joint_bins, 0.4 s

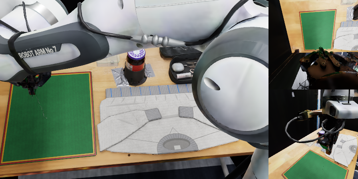R joints -13 23 63 -111 -24 121 -122, 434 420 232, -1 1 -100, 2 -100 -1, 0. Camera -8 214 856, 57 -10 -81, -6 -100 8

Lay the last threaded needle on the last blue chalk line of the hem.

126 128 130 127 126 128 129 0
